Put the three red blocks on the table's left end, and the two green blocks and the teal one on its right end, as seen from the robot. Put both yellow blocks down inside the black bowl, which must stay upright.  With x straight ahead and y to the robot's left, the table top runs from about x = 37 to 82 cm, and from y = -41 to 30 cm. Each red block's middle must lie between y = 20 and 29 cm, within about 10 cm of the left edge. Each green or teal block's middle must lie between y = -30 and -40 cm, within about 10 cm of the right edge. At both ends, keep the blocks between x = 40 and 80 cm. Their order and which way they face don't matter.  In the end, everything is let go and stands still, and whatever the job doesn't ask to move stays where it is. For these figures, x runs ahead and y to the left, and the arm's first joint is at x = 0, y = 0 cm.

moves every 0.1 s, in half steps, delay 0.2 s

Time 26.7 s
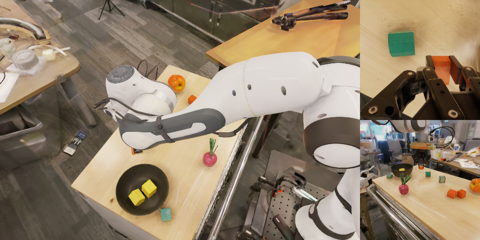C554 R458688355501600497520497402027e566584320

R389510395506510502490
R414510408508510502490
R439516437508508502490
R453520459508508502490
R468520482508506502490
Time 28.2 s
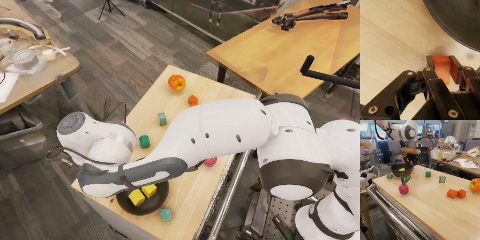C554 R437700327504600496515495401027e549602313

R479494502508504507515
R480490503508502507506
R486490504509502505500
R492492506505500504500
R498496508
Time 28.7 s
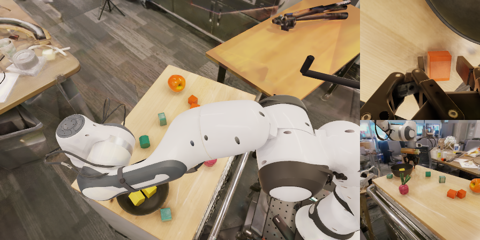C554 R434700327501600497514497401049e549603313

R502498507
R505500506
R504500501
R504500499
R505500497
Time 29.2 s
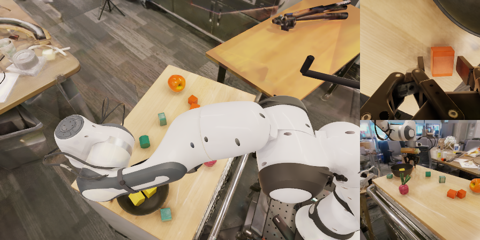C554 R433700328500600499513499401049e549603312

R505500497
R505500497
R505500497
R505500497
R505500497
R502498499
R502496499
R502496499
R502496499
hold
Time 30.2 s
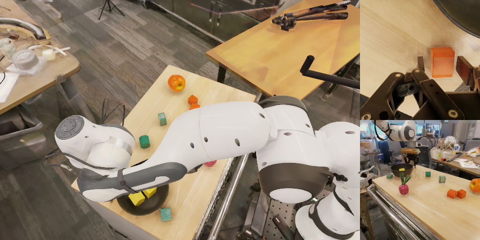C554 R434700328500600499514499401049e549603312

hold
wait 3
R500478500
R500454500
R506420508
R514392517
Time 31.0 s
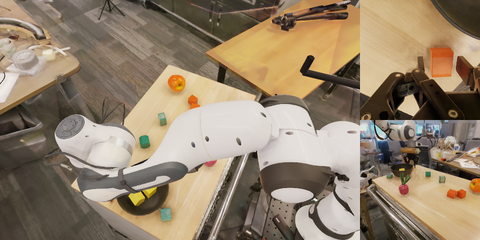C554 R434699328500600499514500401049e550602312

R537394546499498496510
R555404574499496496510
R578438610499492496507
R599466631500490494500
R613492641500490494500
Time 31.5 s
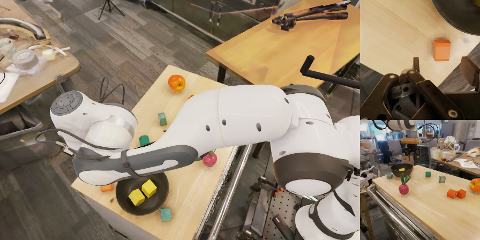C554 R436682334498600500516500401059e555594314

R616504640499490496500
R603514626499490498500
R593518610498490499500
R567524578498492501500
R545526553499494502500
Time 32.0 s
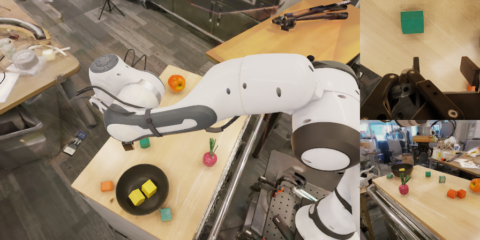C554 R455680361501600501522500402059e564586321

R521518523
R505508506
hold
R496496501
R494494500
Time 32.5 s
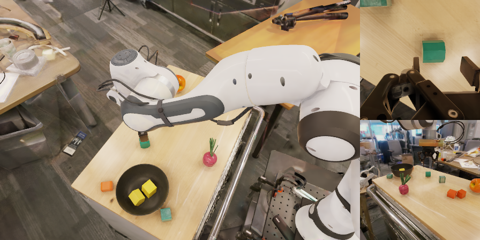C554 R464684370502600501526500403059e568584323

R494496500
R494496500
R496498501
hold
hold
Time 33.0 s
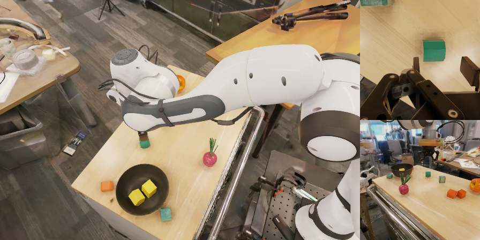C554 R463684370501600501526501403059e568584323

hold
hold
hold
hold
hold
hold
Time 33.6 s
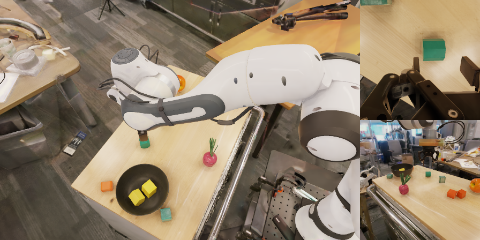C554 R463684370501600500525500403059e568584323

R496520499
R496538499
R496572499498498499500
R498600499
R498598501
R497582503
R497550503
R497524503
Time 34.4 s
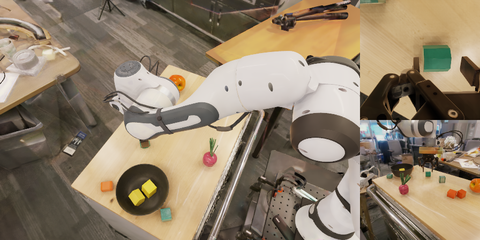C554 R463695369501600500526500403059e565586324

R498508501
hold
hold
hold
R499502502499500502460
R499502502499500502460
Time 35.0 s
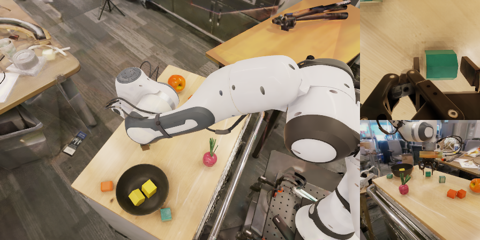C554 R463700370501600500526500404059e564588325

R500504500500500500460
R502504501500500500460
R502504501500500500462
R502504501500500500462
R502504499500500500462
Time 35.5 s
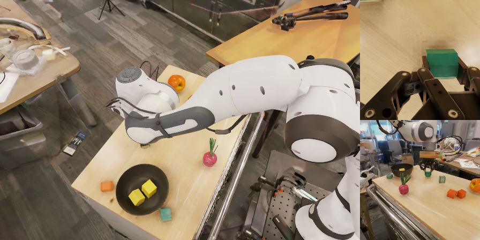C554 R462700370500600500526500404037e564588325

R502504499
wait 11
R505480504
R509456511
R534424541
R557394571
R586388600
R607392619
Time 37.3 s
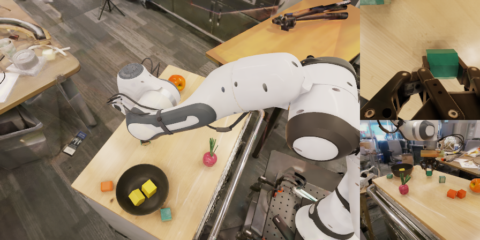C554 R463696373499600500526500403037e566587326

R618412626
R620432624
R619448622
R615458621
R613466620
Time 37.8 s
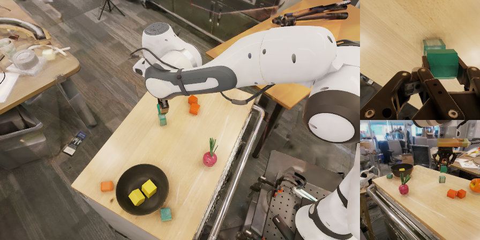C554 R481681399499600502526502403037e575581330

R610470622
R606478624
R600484629
R587508625
R576532620
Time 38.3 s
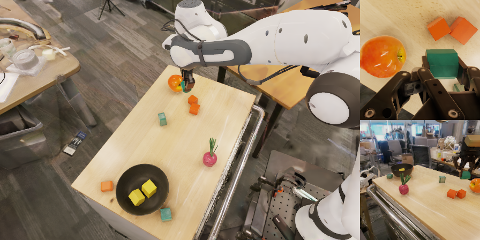C554 R505678425499600502526502403037e581581337

R549558591
R526572568
R500570542
R486560527
R480544517
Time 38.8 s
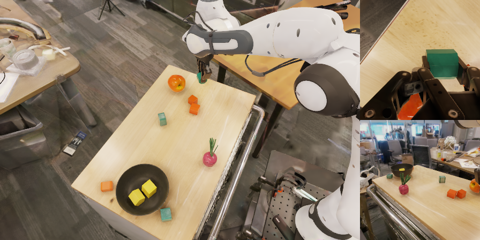C554 R520688443500600499526499403037e582587346

R482530513
R482516511
R483510510
R483506510
R483504508
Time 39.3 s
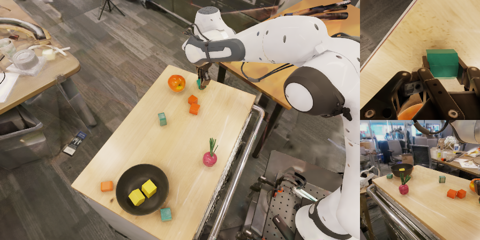C554 R520698445501600499526499403037e579591350

R485498508
R486494506
R486494506499500502522
R486494506499500502522
R486494506500500500522
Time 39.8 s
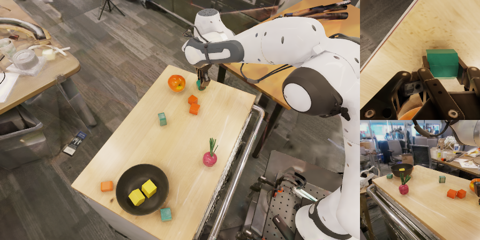C554 R520700445501600499526499403037e579592350

R486494506500500500515
R488494507500500500507
R491494504
R494496500
R497498495
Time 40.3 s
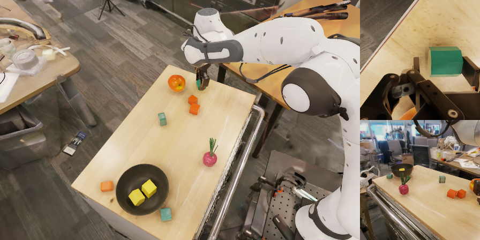C554 R519699446500600500526500403059e579593351

R500498494
R504498495
R505498497
R504500499
R504500499
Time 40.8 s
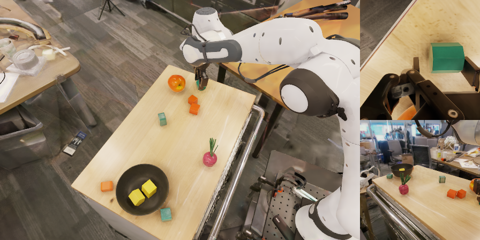C554 R518699446500600499526499404060e578593351

hold
hold
hold
hold
hold
hold
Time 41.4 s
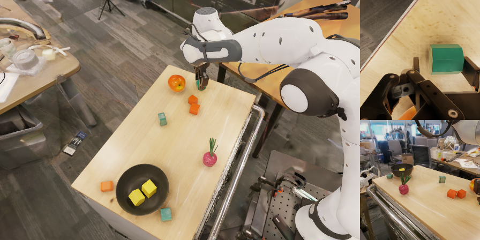C554 R518699446500600499526499403060e578593351

R497476495
R494452492
R473416465
R453388439
R428386402
R414396379502504499500
R407426363
R409452355503504497500
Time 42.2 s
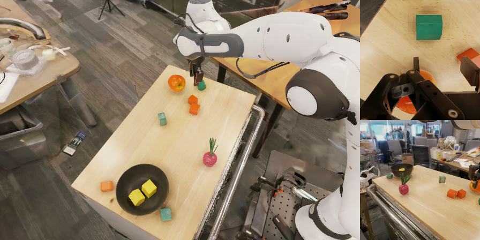C554 R509685438499600498526499403060e578589345

R413480354504504495500
R417494357504504495500
R425512370506504495500
R432524384506504495500
R456534423507504498500
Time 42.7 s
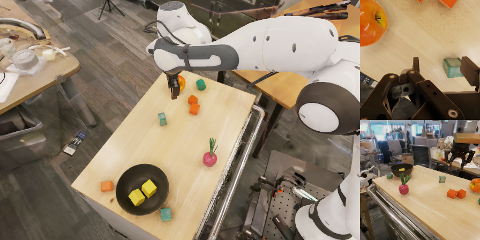C554 R487677410499600497524497403060e575583335

R473540457508502500500
R493532490508502500500
R502522509508502500500
R502510513508500500500
R502504515510500501500
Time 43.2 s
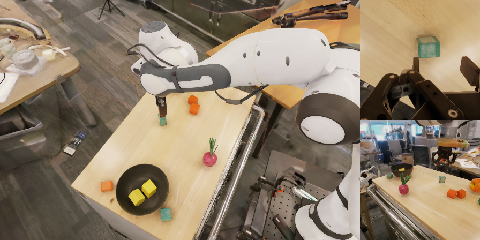C554 R478683394500600496523496403060e572583330

R502502515510500501500
R502504515508500500500
R502504509506500502500
hold
hold
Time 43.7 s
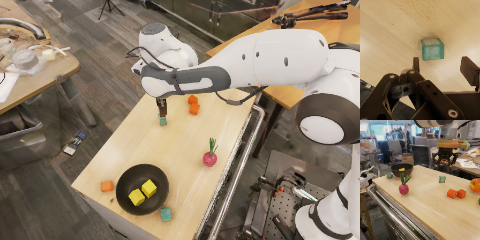C554 R478683396501600499523499403060e572584330

R504496499
R503494497
R503494497
R503496497
hold
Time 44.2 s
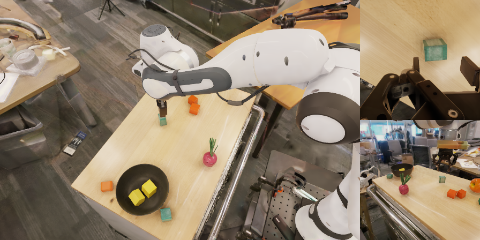C554 R478684397500600500523500403060e572583331

hold
hold
hold
hold
hold
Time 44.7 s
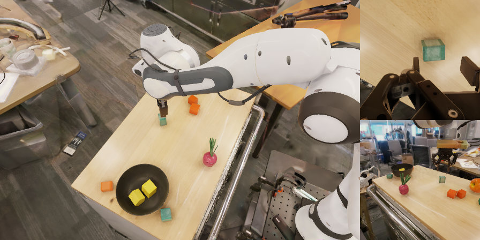C554 R479684396500600500523500403060e573583330

R498518501500496500500
R498538501500492500500
R498570501500488500500
R495596503500486500500
R494594505501488498500
R496582507501490498500
R493550508500492500500
R493524510500492500500
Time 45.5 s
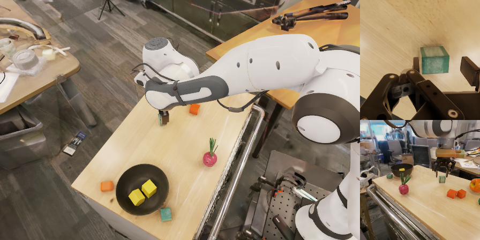C554 R479695395500600500526500403060e571585331

R493508508500494500500
R493502508
R493502508
R493502508
R493502508500496500460
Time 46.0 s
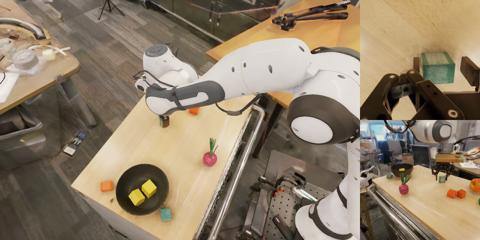C554 R479700395501600500527500404060e569587332

R493502508500496500460
R494504507500498500460
R495506503498500499460
R498506501498500499462
R500506500498500499462
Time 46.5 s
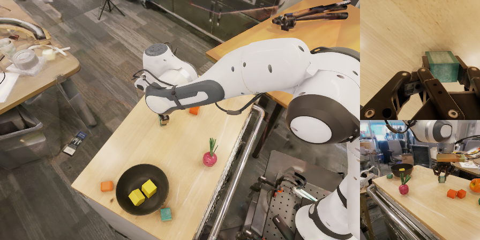C554 R479699396500600500529500404037e569587333

R501506496498500499462
R503506497
R503506497
R503506497
R503506497
R503506497
R503506497
R503506497
R503506497
R503506497
R503506497
R503506497
R503506497
R510486501498504499490
R519466507498506499490
R553444532498520499490
R586422554498532499490
R618416574500546500490
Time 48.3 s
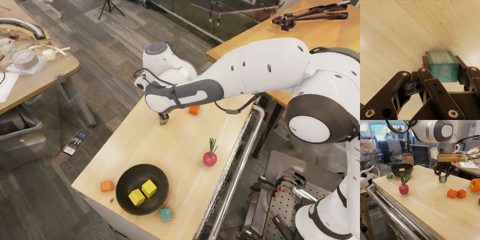C554 R479699398500600500528500404037e570587333

R639418580499554502490
R649434575498558501490
R653448567497560503490
R650462564497562503490
R648472564497562503490
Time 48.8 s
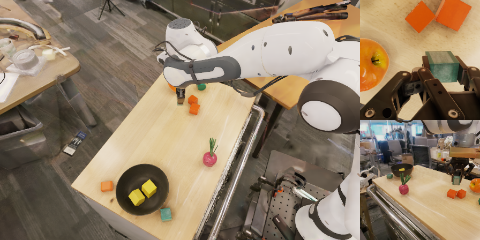C554 R500689417501600502503502400037e577582336

R635484558497558503490
R624492555498556506490
R596506542498546506490
R572518533500538506490
R540528520500528506490
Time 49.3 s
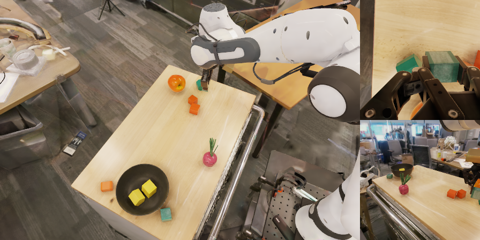C554 R527688434503600501470502405037e584580339

R518536511503522505490
R503536503503516505490
R498532499503512505490
R497522497503510505490
R497514497503508505490
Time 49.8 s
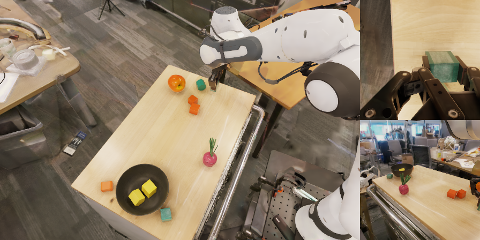C554 R535695439503600499459501409037e585582342

R497506497503508505490
R495502496504508507490
R495498496504508507490
R495494494502508507490
R497494495503508505522
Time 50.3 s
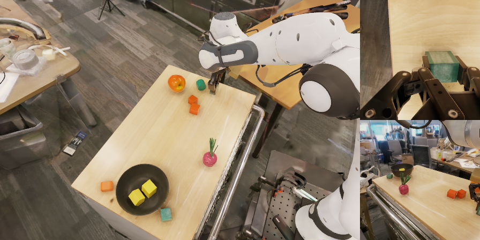C554 R535699439503600499458501409037e584583343

R498494493503508505522
R498494493503508505522
R497492495503508505516
R498492493503506505507
R500490494
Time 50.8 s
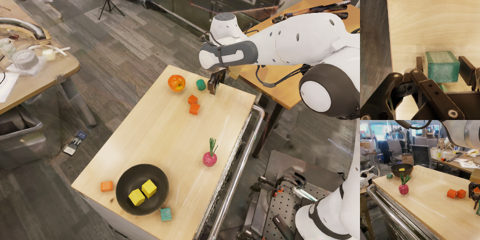C554 R535700439502600500457501410056e584583343

R500488492
R502490492
R500492494
R501496496
hold
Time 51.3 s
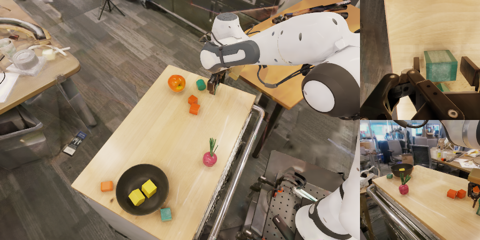C554 R535699439500600501455501411059e584582342

hold
R499504502
R499502504
R499502504
R499502504
R499502504
R499502504
R499502504
R499502504
R499502504
R499502504
R499502504
R499502504
R499502504
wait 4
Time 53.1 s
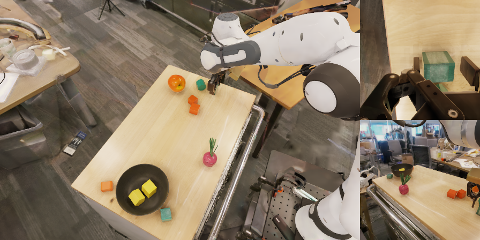C554 R535698438500600501455501411059e585582342

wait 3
R499478498
R499458498
R481436486498506499491
R467422470496512499491
R431422443496522499493
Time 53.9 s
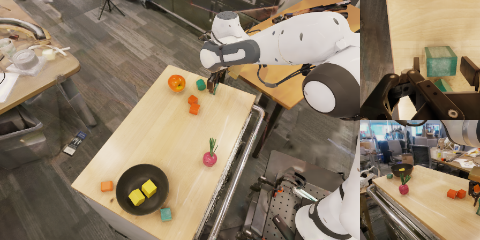C554 R534696440500600502455502411058e584582341

R401430423497532497500
R393448417495536496500
R398464420495536494500
R430484440495528494500
R456498458497522495500
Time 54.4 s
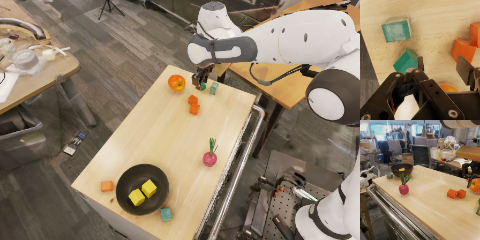C554 R516685431498600501442499418050e583580337

R485504479498514493500
R501506490498510493500
R507502496497506495500
R507498496497504495500
R507496496497504495500
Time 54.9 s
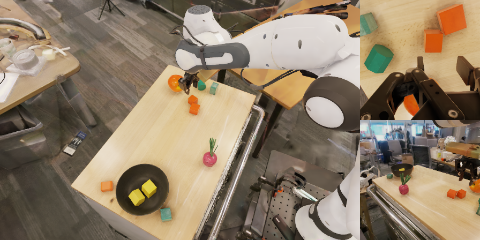C554 R508684424498600501434499425050e580580334

R509496496497504495500
R509498498
R508500500
R506500502
hold
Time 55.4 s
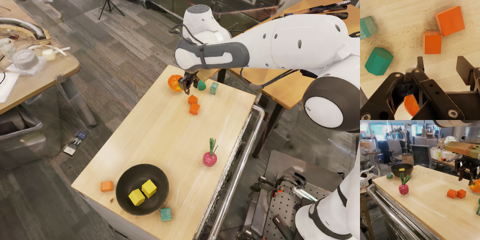C554 R508684424499600499433499426050e580581335

hold
hold
hold
hold
hold
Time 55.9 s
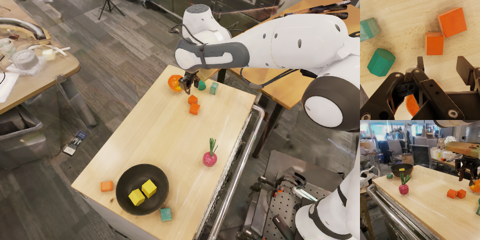C554 R509684424500600499433500426050e579581335

R500518500
R500538500
R498570499
R498596501
R496592501
R496578501503498505500
R496546501502498507500
